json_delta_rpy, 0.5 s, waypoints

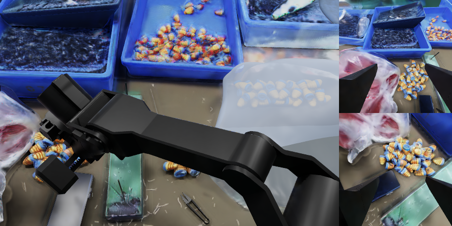R 295 144 121, 32 48 -82, 84 -55 0, 86. L 352 301 291, 77 -2 -64, -4 -100 -1, 86. Camera -7 -40 632, 61 0 -79, -1 -100 0

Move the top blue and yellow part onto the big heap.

{"done": true}
